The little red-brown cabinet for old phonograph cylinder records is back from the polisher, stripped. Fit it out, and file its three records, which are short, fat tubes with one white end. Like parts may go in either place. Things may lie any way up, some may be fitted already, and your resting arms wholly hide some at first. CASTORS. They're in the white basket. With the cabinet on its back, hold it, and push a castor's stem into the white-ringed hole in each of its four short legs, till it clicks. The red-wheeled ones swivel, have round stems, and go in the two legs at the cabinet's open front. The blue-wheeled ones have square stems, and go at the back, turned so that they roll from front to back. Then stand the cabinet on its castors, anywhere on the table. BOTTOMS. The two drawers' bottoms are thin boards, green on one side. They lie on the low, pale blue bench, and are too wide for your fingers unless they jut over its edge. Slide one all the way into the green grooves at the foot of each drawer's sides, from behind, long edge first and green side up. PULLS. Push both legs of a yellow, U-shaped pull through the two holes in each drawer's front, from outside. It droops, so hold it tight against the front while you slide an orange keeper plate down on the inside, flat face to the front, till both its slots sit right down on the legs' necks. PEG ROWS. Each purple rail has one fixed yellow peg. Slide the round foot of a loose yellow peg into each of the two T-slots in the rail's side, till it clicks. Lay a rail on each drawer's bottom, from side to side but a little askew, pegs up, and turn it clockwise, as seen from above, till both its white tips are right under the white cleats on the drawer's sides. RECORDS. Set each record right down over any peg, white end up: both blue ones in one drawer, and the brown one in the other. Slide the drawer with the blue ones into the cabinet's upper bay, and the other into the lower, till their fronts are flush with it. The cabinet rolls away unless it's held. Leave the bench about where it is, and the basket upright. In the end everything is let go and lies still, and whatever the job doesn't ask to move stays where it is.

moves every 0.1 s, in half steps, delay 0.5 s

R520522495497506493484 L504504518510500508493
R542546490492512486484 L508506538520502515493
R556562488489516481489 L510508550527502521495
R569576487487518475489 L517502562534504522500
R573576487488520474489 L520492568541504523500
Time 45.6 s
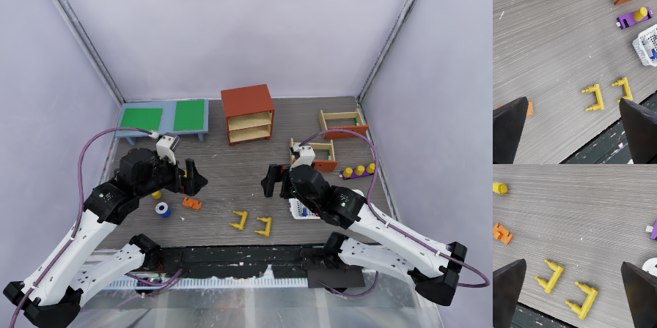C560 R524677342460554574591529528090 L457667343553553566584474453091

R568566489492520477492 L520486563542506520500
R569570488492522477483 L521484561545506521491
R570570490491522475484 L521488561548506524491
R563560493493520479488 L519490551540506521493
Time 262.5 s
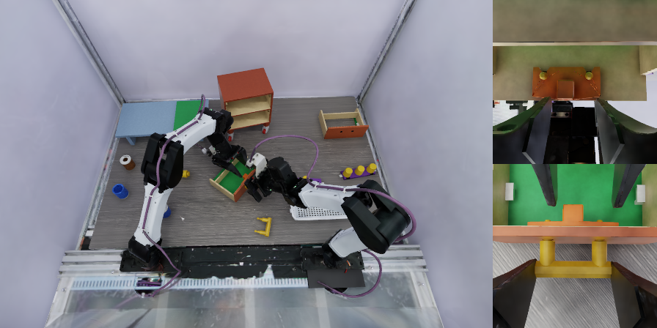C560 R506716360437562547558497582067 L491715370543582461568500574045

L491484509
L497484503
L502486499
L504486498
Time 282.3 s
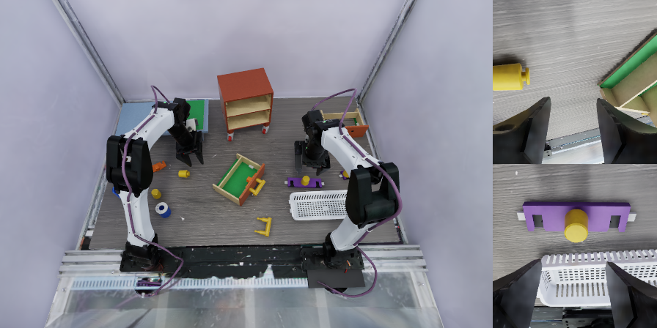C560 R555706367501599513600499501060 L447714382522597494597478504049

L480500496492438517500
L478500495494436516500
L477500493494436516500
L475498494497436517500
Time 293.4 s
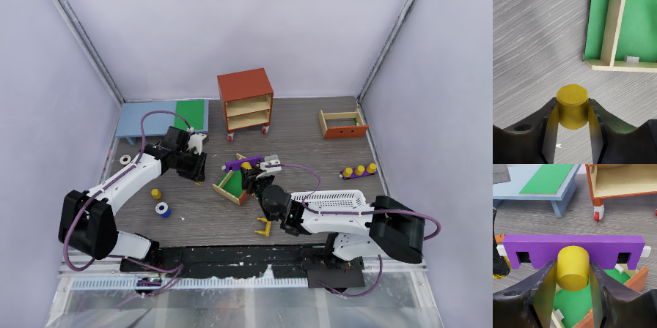C560 R501681355462507592592517536029 L456705362535587534585485450029

R500490500 L522494499511512491490
R500496500 L520496500507508492490
L520496500507508492490
L518496501507506492490
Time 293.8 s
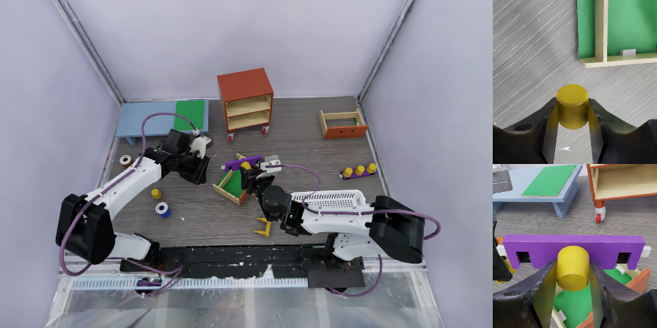C560 R500680354462506592591519536029 L458705360539585535579489439029

L518496501507506492490
L512494501506504495490
L508494503
L503498503
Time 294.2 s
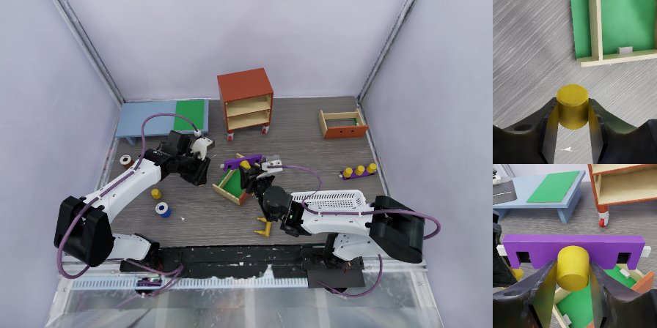C560 R500678354462503592591521536029 L458704360540584535577490436029

hold
hold
L499504498
L499502498
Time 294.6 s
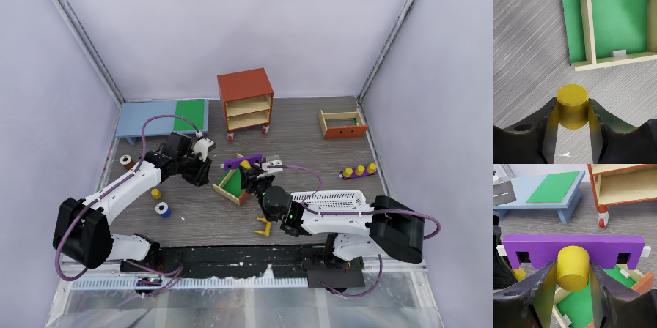C560 R500678354462503592591521536029 L460704359544582537575490434029

hold
hold
L497502499
hold
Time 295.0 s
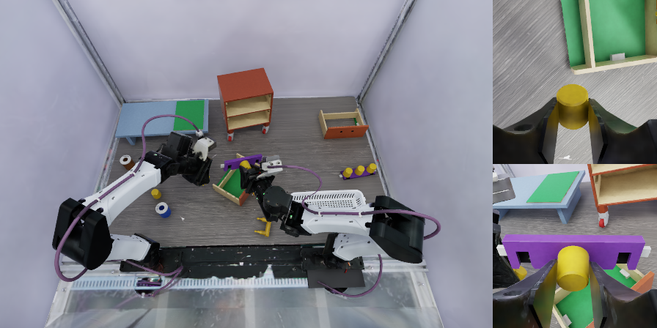C560 R500678354462503592591521536029 L461703360544581538574490434029

hold
L505498498507514501490
L515494495517528503490
L524488494528540503490
L530482493533548500490
L529476496539550500490
L530474498541550499490
L531478495541550499490
L531480495541552499490
L531478497543552498490
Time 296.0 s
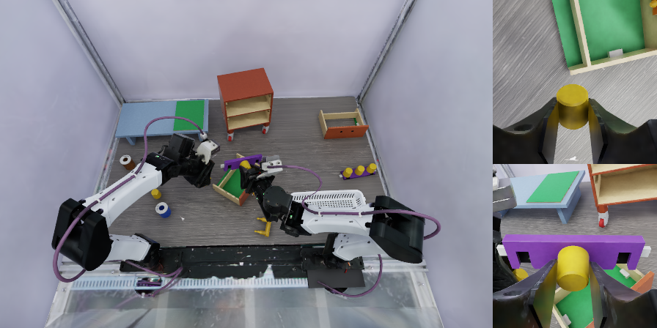C560 R500678354462503592591521536029 L463703358547581537566496425029

L533478496543552498490
L534476493545550497490
L534474493547550496490
L532474494547548496490
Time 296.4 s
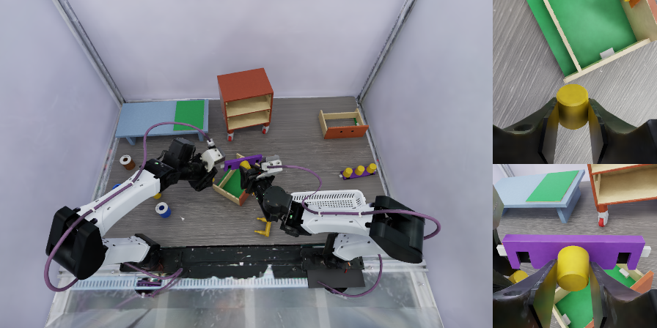C560 R500678354462504592591521536029 L466701356555575538547510412029

L532474494549548496490
L534474493549548496490
L536474492547546496490
L536472492549544496490
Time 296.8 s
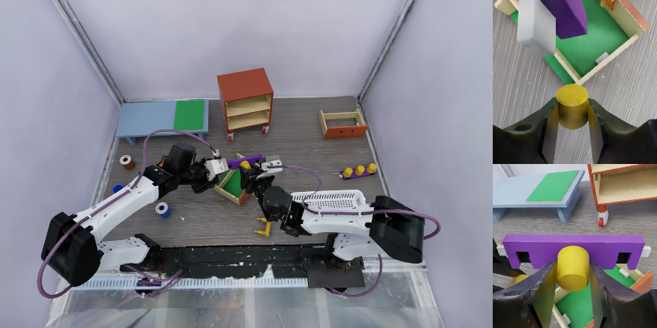C560 R500678354462504592591521536029 L470700353563569537526526407029

L536472492549544496490
L533474491550542495490
L533472491550542493490
L535470491550540493490
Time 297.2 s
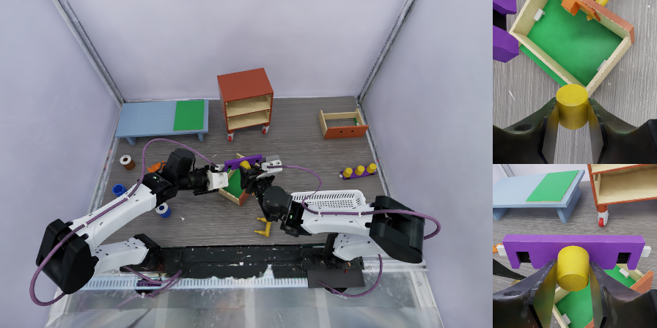C560 R500678354462504592591521536029 L473698350571562535505545411029

L535468491551540492490
L534468489551540492490
L534468489553540491490
L534468487553538491490
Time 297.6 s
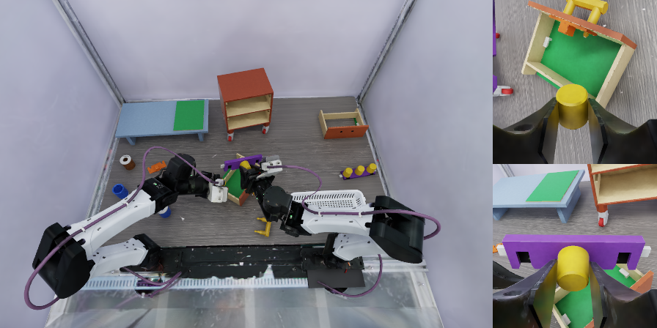C560 R500678354462504592591521536029 L477697348577555532488562422029

L534468487553538491490
L529476482548536494490
L526482480541534494490
L521466497531524495490
